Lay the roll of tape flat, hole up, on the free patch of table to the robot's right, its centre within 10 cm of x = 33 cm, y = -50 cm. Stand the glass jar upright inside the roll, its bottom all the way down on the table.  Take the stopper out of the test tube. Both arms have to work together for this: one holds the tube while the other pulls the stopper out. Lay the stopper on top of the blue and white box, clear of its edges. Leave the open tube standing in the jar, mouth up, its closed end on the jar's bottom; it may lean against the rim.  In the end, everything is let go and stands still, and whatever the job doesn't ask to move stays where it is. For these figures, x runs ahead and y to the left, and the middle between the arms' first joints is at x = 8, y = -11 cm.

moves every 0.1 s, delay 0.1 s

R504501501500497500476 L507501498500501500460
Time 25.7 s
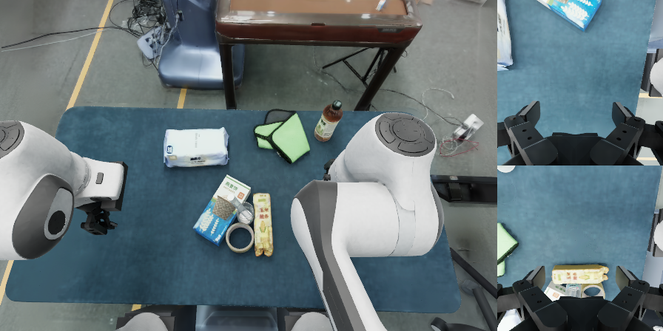C567 R545651290499600500500500400085e548568171 L420654288499600499503499400085e422568170

R509502501501494499476 L513502497500501500460
R515503502502490498477 L528504493500503500460
R522505503502487498491 L541506489500504500473
R523506502502487498500 L546507486500504499487
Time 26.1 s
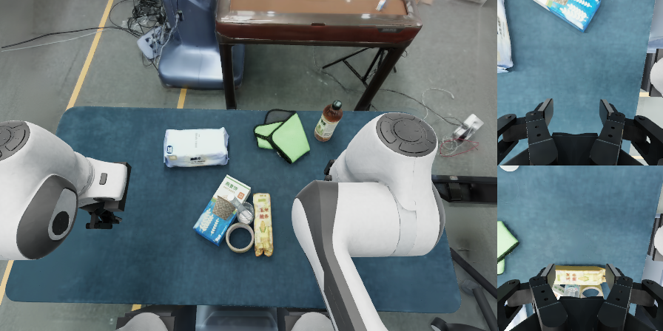C567 R547651290500600501506501400061e548568171 L423654288499600499500499400050e422568170

R525508501502485498500 L549509482500504499500
R526509501503484497500 L549509480500503499500
R527510501503483497500 L550510479501503499500
R521509499503487497500 L538508482
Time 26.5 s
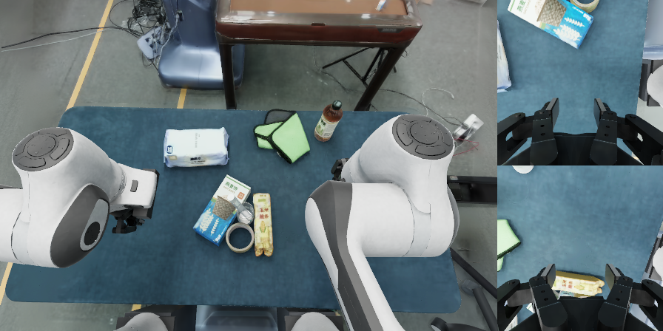C567 R553651292501600503520503402061e549568171 L437655285499600499495499400043e421569168

R521509499503486498500 L538508482501502499500
R522509499503485497500 L540509483501503499500
R525509499503483497500 L545510482501503498500
R521508498503486498500 L538510484
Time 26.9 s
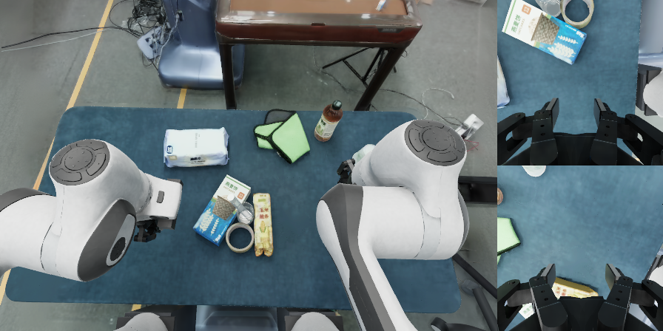C567 R559653293503600506533504406061e550568171 L448656281498600499491499400043e420569167

R521508498503486498500 L538510484501502499500
R522507498503485497500 L540510484500502499500
R524508498503483497500 L545511483500503499500
R519507497503486498500 L537511486
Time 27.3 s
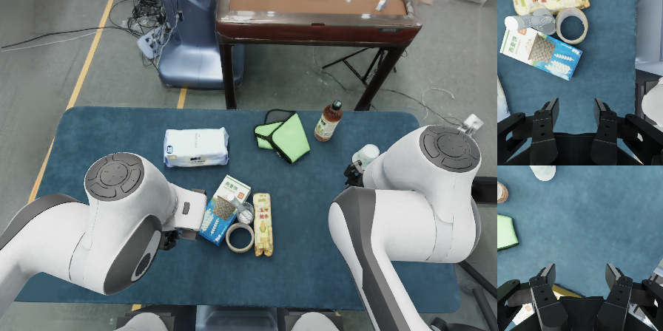C567 R565654293504600508544505410061e552568171 L458657278499600500487500401043e419570167

R519507497503486498500 L539513486499502499500
R520507498503485498500 L541515487499503499500
R523508498504483497500 L547517486498503499500
R518507497503486498500 L539516489498502499500
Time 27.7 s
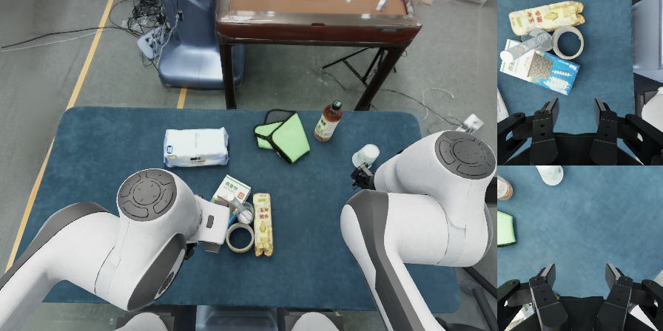C567 R572655294506599511558506418061e553568171 L470659274499600502482502402043e418570167

R518508497503486498500 L539522489497502499500
R519508498503485498500 L539527490497502499500
R522508499504483497500 L543532490497502499500
R517507498503486498500 L535528491496501500500
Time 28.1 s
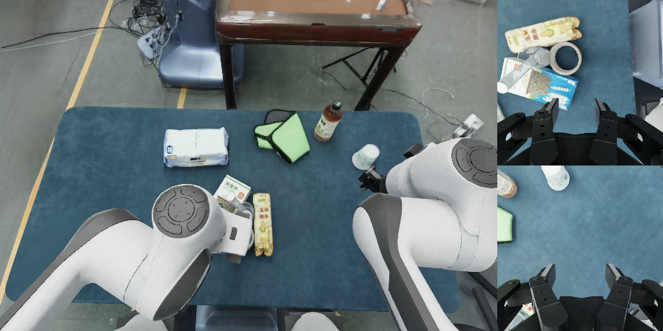C567 R577657294506599513567506426061e554568170 L478662271499600503479502402043e418568170

R517508498503486498500 L529536492496501500500
R518508499503484498500 L524542493496500499500
R520508500504482497500 L522548494497500499500
R515508499503486498500 L517542492497499499500
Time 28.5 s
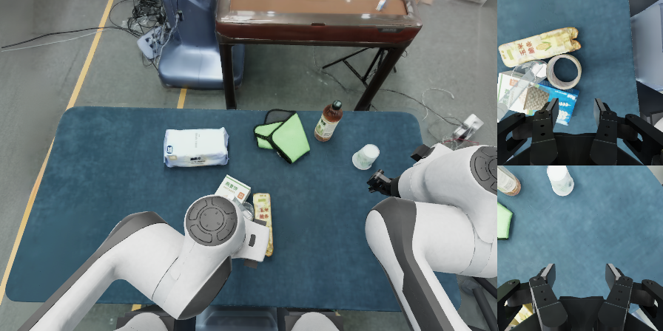C567 R584658295506598517578506438061e556569170 L487671269499600503476502403043e422565177

R515508499503486498500 L511546492496499499500
R515508500503484498500 L507549492497499499500
R518509502503482498500 L505553493497498499500
R513508501502486499500 L504545493497498499500
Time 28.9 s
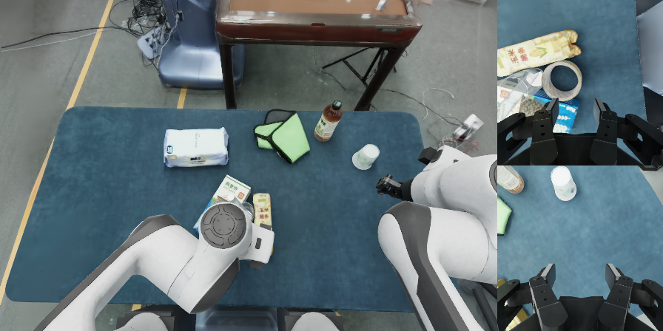C567 R590659295506598520585506447061e558569169 L490681269499600502475502403043e425562185

R516509502502485498500 L503547493497498500500
R519509503503482497500 L502549495497498500500
R521509504503482497500 L501548497
R525510505503480497500 L499543497
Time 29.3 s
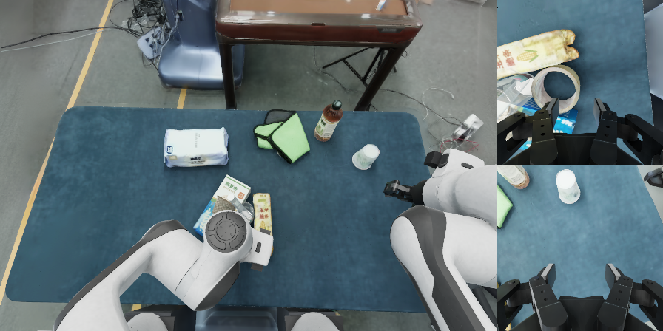C567 R595660295505597524592505460061e560570169 L491693268500600501475501403043e429561194

R526509505502480497500 L499536498
R525508506502481496500 L500528498
R523507507502484496500 L500519498
R520507507501486496500 L500512498
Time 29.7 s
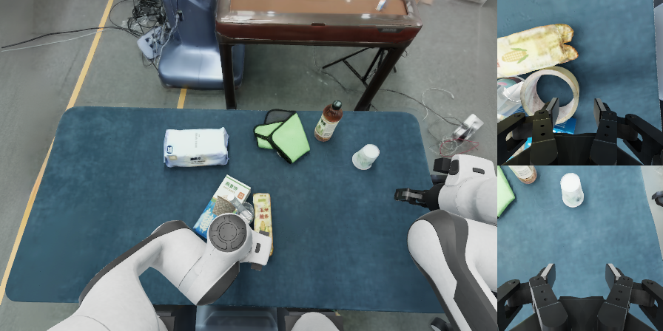C567 R603662295502596529598504480061e565571168 L490703268500600500476500403043e434560205

R517508507500488497500 L500508498
R515508506500490497500e515499510 L500506499
R513507506499492497500e513499509 L499506499
R512507505500492497500 L499506499
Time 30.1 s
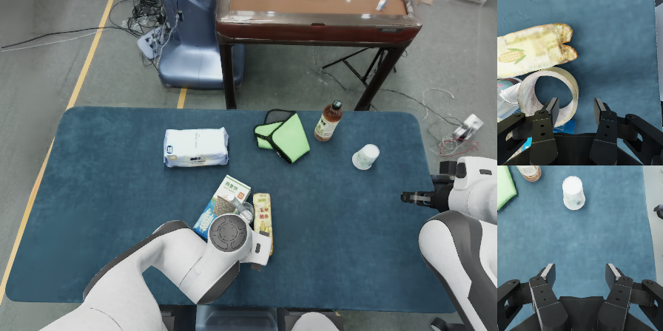C567 R607663296500595531600503491061e568572169 L491704268500600500476500403043e435560207

R512506505500492497500 L499505499
R513506505500492497500 L500505498
R511505504500494497500 L500504499
R508505504499496498500 L500502499
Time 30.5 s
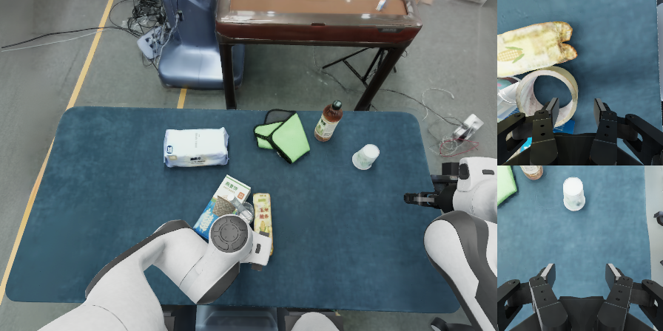C567 R609663296499595532600502497061e570572169 L490705267499600500476499403043e435561208

R506505503499497498500
R505505503499497498500
R505505503499497498500
R505505503499498498500
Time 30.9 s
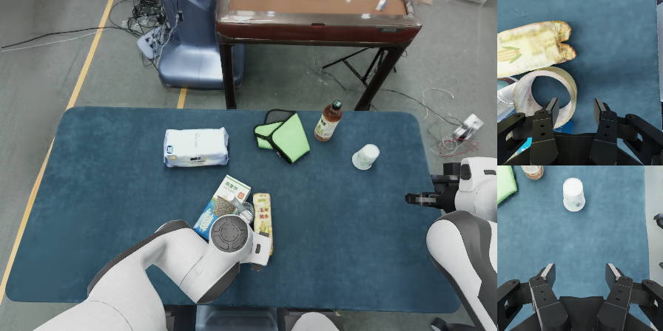C567 R610663296499595532600501498061e571573169 L490706267499600499476499403043e435561209

R504505503
R503504502
R502502501
hold
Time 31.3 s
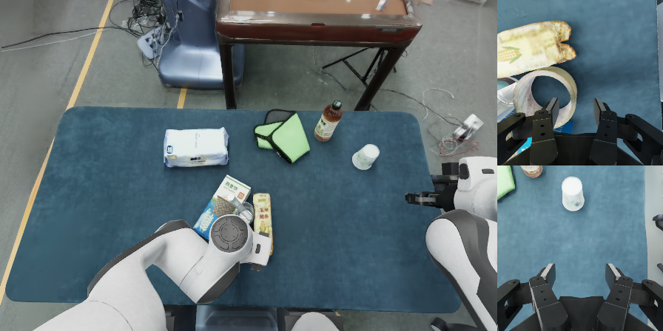C567 R611664297500595531600500500061e572572170 L490706267499600499476499403043e435561209

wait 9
L499503500
L498507501
L497516502
L496526503
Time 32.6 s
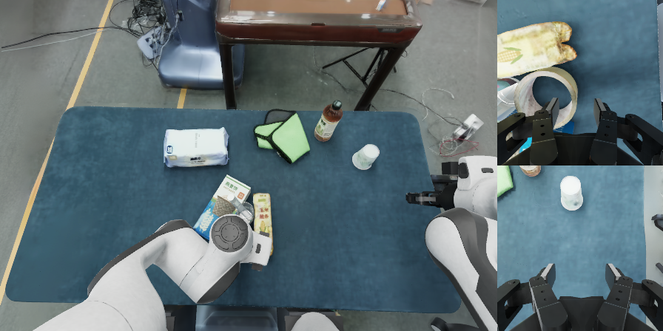C567 R611665297500595531600500500061e572572171 L490706267500600499476499403043e435561209

L496532501
L497536498
L500533496497499499500
L502528495497499498500
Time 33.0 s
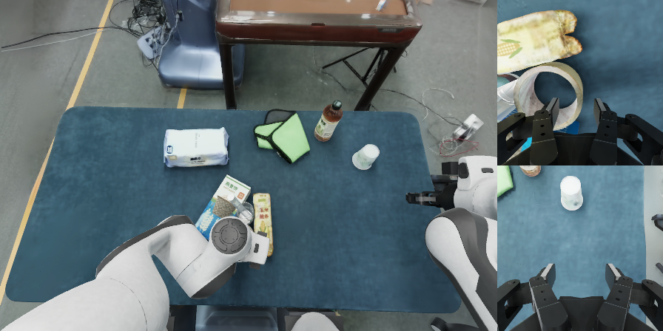C567 R611665297500595531600500500061e572572171 L489711269498600502476502403043e437561216

L502520496497499498460
L502513498498499498460
L502509499498499499460
L501507500499499499473
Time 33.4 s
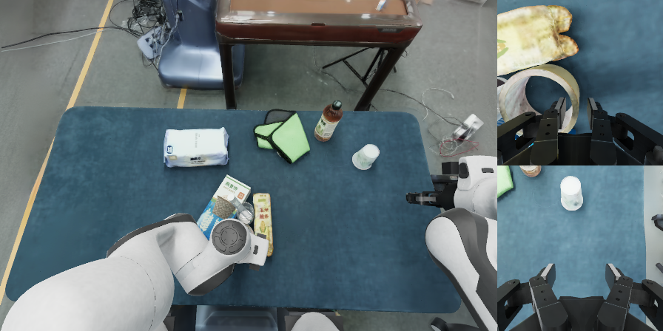C567 R611665297500595531600500500061e572572171 L489715268499600501476501403020e438563222

L501507500499500499487
L501507500499500499491
R499501499 L501507499498499499491
R499501499 L501507499498499499491
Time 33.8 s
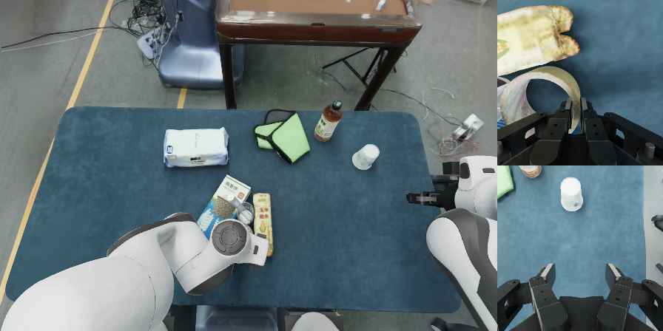C567 R611664297500595531600500500061e572572171 L489715269499600502476501403009e438563222

L501507498
L501507498
L501507498
L501507498
R500501500501497502500 L501500498
R500501500502495503500 L501494497
R499502500504490505500 L501479496
R499503501505487508500 L500465493
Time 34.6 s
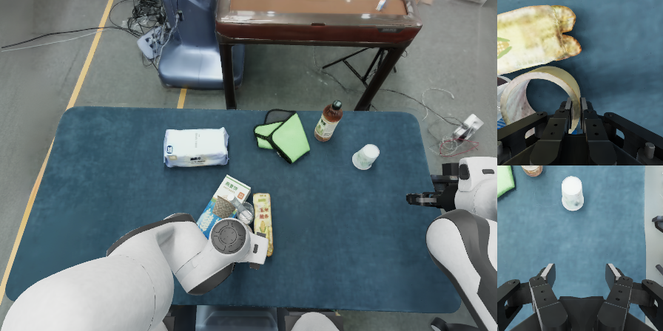C567 R612665297500595532600499502061e572573170 L489715269500600500478500402009e437562221

R496504503507483511500 L501451492
R494503505509480513500 L502440493503503501491
R494500506507485512500 L503447493504503501491
R495498507507485512500 L515455493504503500491
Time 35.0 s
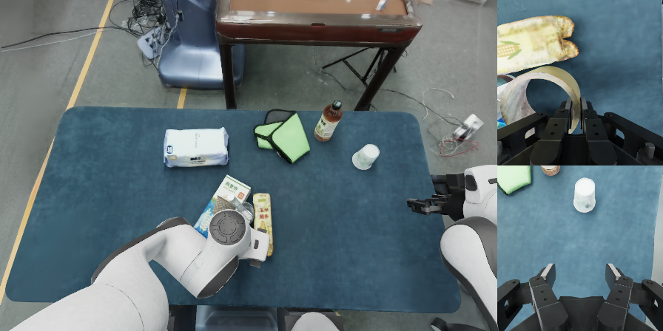C567 R612667295491593536599503516061e577576167 L489708268500600496479497402009e436561213

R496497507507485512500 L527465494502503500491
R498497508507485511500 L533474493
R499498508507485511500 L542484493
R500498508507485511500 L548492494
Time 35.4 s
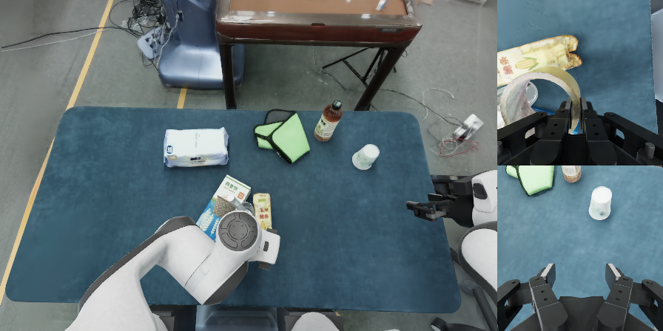C567 R611668295477589540594510533061e585584162 L496697268499600501476501403009e434560202

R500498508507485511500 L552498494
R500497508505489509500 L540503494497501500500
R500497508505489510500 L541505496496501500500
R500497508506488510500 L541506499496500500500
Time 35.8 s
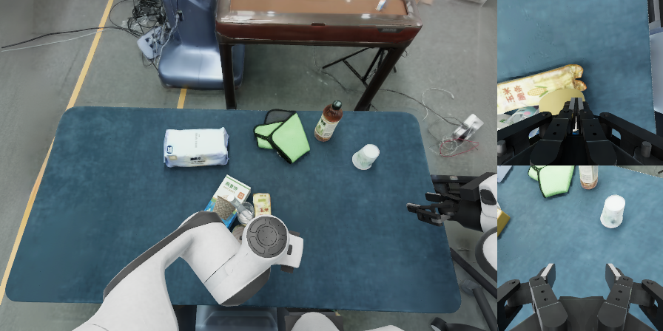C567 R610668295466585541588514545061e591590161 L508695267500600503476503403002e436561206

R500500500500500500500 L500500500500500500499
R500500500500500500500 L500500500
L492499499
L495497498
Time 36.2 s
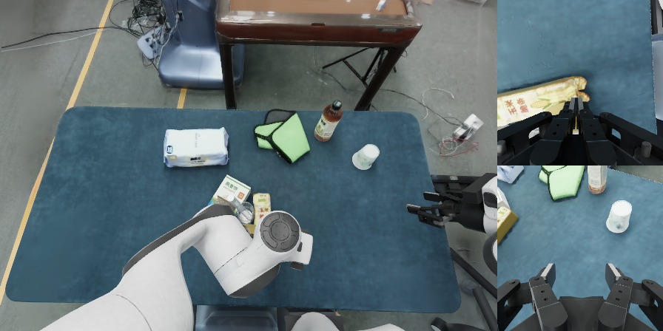C567 R610668295461583541585515550061e593593160 L513696268500600501477501403002e438561212

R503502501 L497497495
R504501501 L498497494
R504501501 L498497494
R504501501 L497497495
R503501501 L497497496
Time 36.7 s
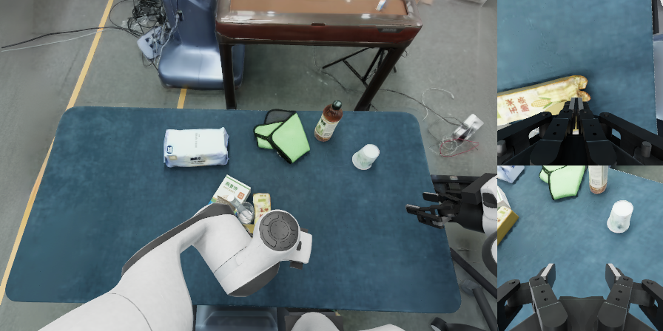C567 R609668295461583541585515551061e593592159 L513696269500600501477501403002e438561212

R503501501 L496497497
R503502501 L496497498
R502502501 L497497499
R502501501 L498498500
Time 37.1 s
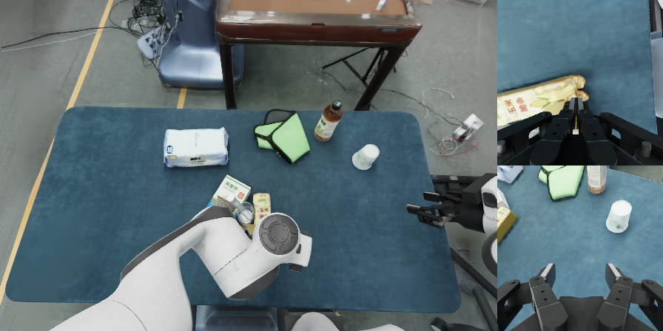C567 R610668295462583541585515550061e592592160 L512696268500600502475502403002e438561211

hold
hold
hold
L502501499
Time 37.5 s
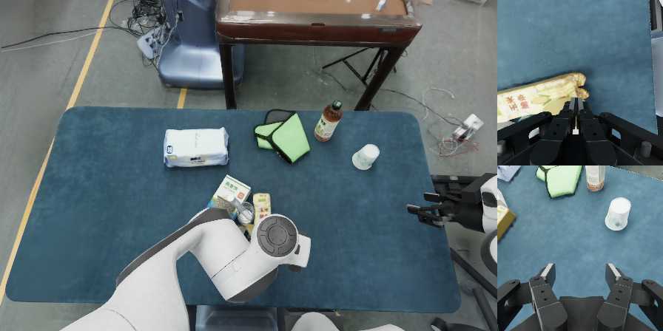C567 R610669295463584540586515549061e592591160 L511695268500600503475503403002e437561209

L502501499
hold
hold
L500500499499499498540
L498500499499498497540
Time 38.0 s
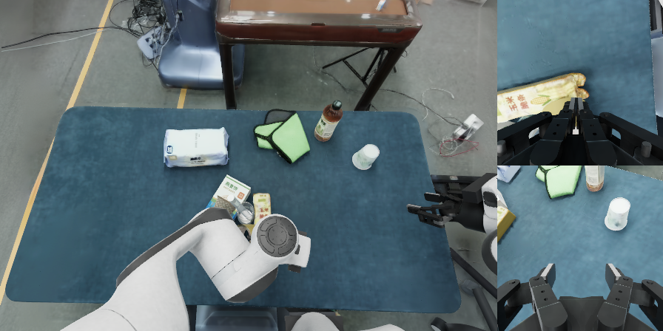C567 R610669295463584540586515549061e592591161 L511695268500600503476503403002e437561209

L493498498500496492540
L486497498500494489529
L478494497501492485517
L473491496502490483506
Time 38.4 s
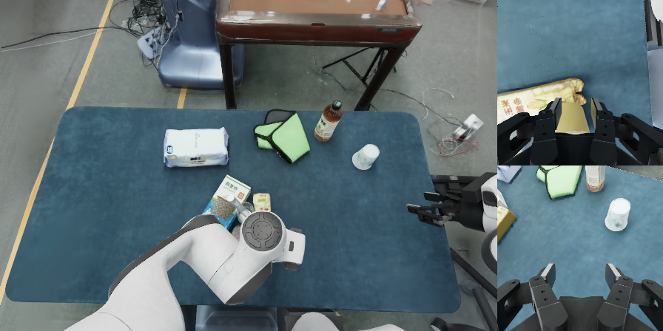C567 R610669295462583540586515549061e592591161 L511696267510599499481501402040e436561207

L472488494503490481500
L473487492503490481500
L475486490502490481500
L477487489501490480500
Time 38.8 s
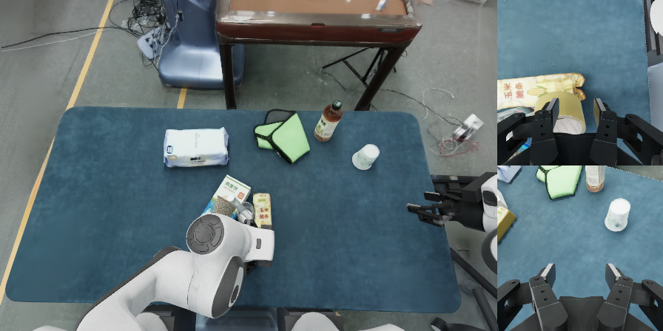C567 R610668296462583540586515549061e592591161 L504694267531595502493504400042e430560199

L479488489500490480500
L479489490500490479500
L479494490500490479500
L479498490499491478500
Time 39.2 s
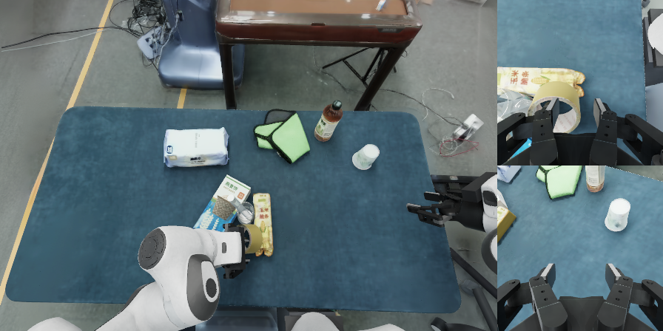C567 R610668296462583540586515549061e592591161 L496692266550587507506504400042e422560195

L485505490499494483500
L491509492498497488500
L497510495499499493500
L501510498498500495500
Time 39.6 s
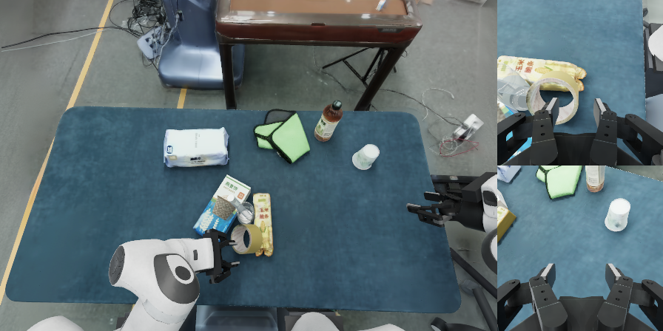C567 R610668296462583540586515549061e592591161 L489695264561578512515503401042e418561194

L502511500498500496500
L502512501498500496500
L502514501497500497500
L502515501497500498500
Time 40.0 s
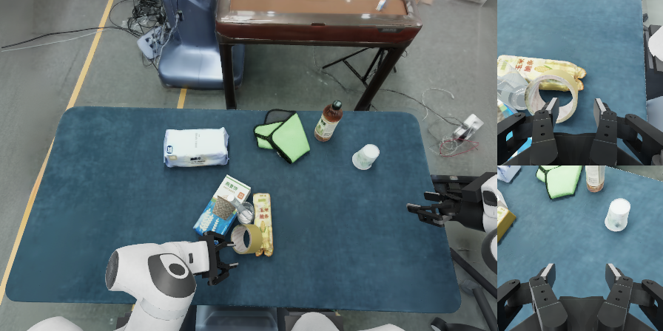C567 R610668296462583540586515549061e592591161 L488696264564576513516504401042e418560195

L502515501497501499500
L503514502497501499500
L504510503497501499500
L506507504497500498500
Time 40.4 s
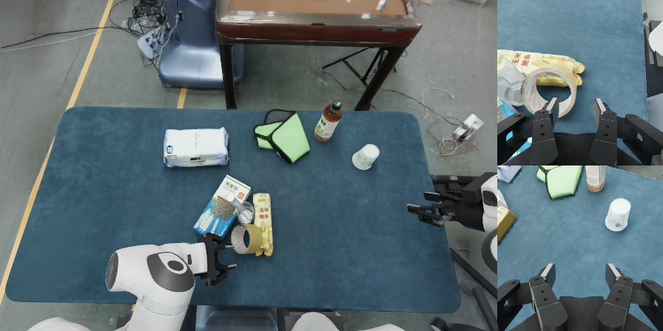C567 R610668295462584540586515549061e592591161 L487699263564576512515503401042e420560197

L507505505
L507504505
L507504505
L507504505
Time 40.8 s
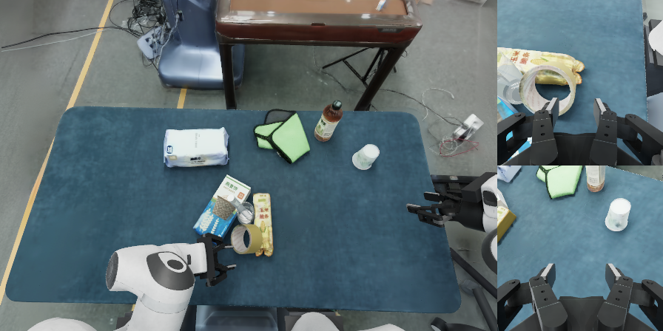C567 R610668295462584540586515549061e592591161 L487700263564576512515503401042e421560198

L506504505
L505504504
L503503502
L502502501
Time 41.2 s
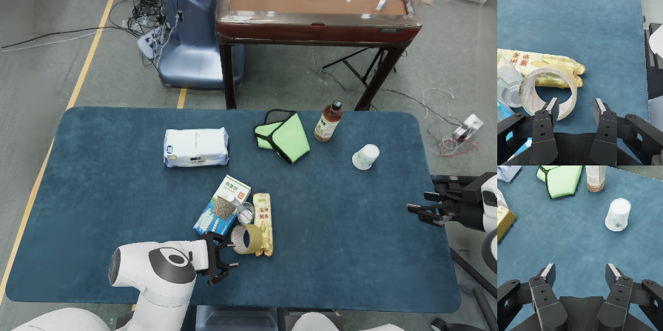C567 R610668295462584540586515549061e592591161 L488700264565575511516501401042e422560201

hold
L499498499
L499497499
L499497499
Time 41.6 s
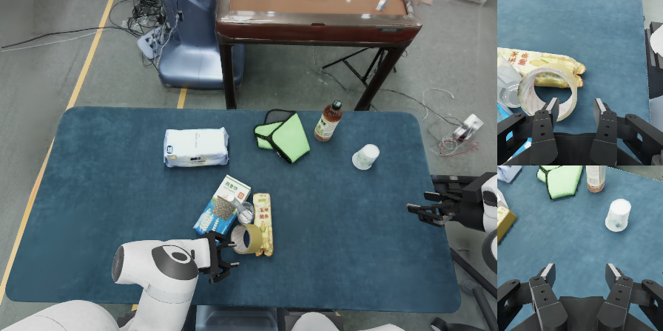C567 R610668295462583540586515549061e592591161 L489701264565576510515500401042e424560203

L499497499
L499497499
L499497499
L499497499
L499497499
L502501500
L505505500
L512513502
L518521503500499500500
L521528503
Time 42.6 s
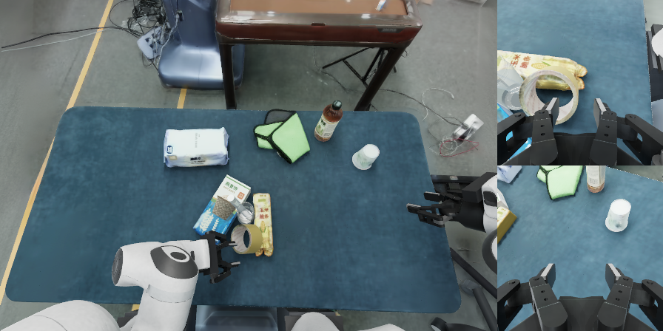C567 R610668295462583540586515549061e592591161 L490701265566574513516502401042e425560204

L523533504497500502500
L520533504496500502500
L517530504496500502500
L512524503497500502460
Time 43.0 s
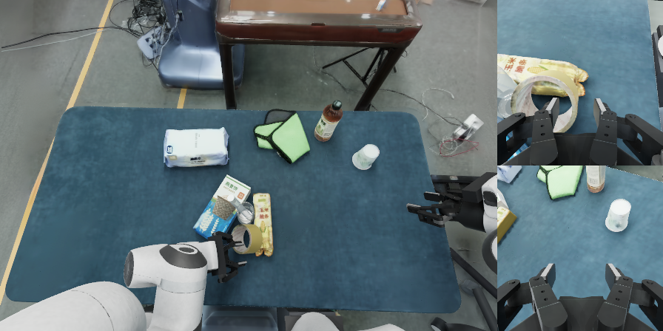C567 R610668295462583540586515549061e592591161 L495706265567573514517503402042e430560211

L509518501497500502460
L506513500498501502460
L505510499498501502473
L505509499498501502487
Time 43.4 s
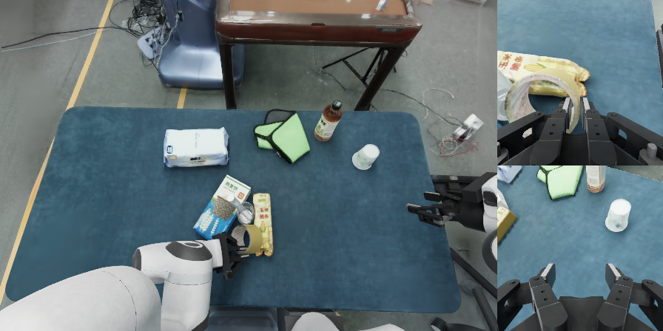C567 R610668295462583540586515549061e592591161 L496709266567574513517502402013e434561217

L505509499498500502491
L504509499498500502491
L503508500499500502491
L500507500
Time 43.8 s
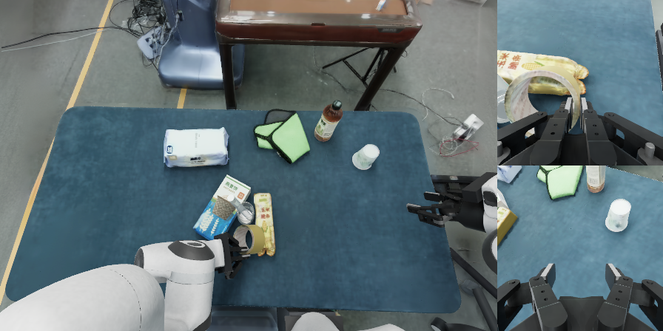C567 R610668295462583540586515549061e592591161 L497709266567574512517501401009e435561218

L498507499
L497507498
L496506498
R500501500501498501500 L496504498498500504491
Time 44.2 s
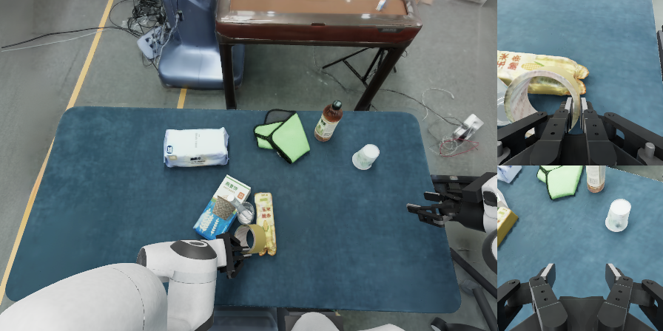C567 R610668295462583540586515549061e592591160 L498709266566574513517502401009e436561218

R500501500502496502500 L496502497498500506491
R500502500504492505500 L495496496497501512491
R500501502505488507500 L494490495496501517491
R500499505507484510500 L494483493495501522491
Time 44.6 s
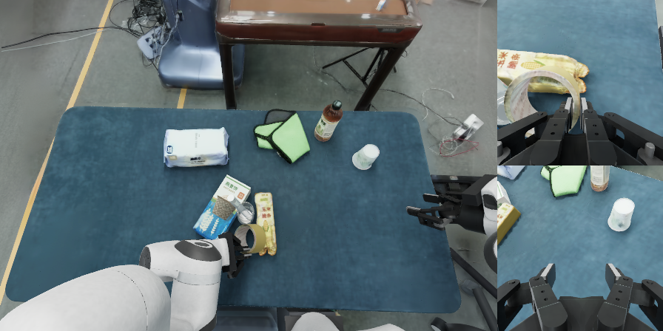C567 R610670294459582539583515554061e594593160 L498709266561578511516502401009e436561217

R500498508509481512500 L495476490495501524491
R500497510510480514500 L496469488496501525491
R501497511511479514500 L495465487497501525491e466494440
R502497510511479514500 L492461486498502527491e465496429
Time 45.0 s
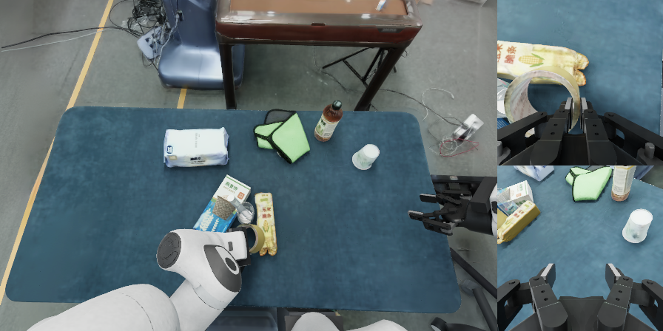C567 R610671293447576536571518568061e600599161 L498708267544589506514499401009e437561214

R502497510510479514500 L488457485498502530491e468498420
R503496510510480514500 L489453486499502534491e476500421
R504496510510480514500 L488452488500502538491e484502428
R505496510509482512500 L496459495503503535491e495502449
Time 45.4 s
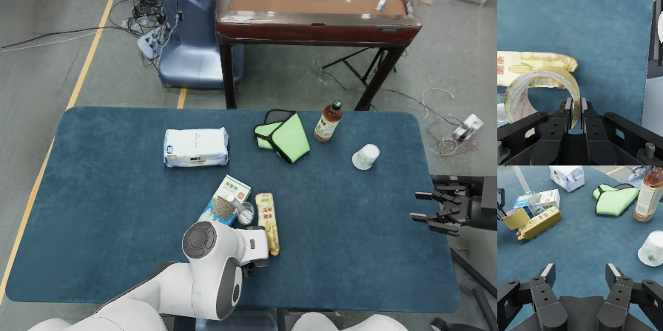C567 R609672294428564528549518586061e611611166 L503702263528596497508494401009e434560207

R505496509508484511500 L508467503506503530491e505502473
R506496509507486510500 L521476509507504522491
R506496508507487509500 L532486510505504512491
R506496508506488508500 L536496509503505506491
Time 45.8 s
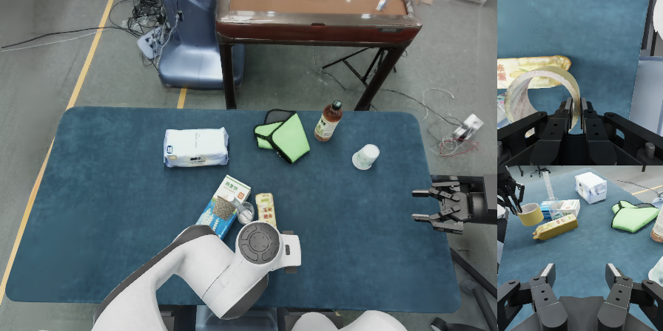C567 R609673294417553518530515594061e618619173 L509693261504600499502499400009e435561202

R507496508506488508500 L536504509501504504491
R506495508504491506500 L524506508500502504491
R507495508504491506500 L526506509500502503491
R506495508505491507500 L529504509501503503491
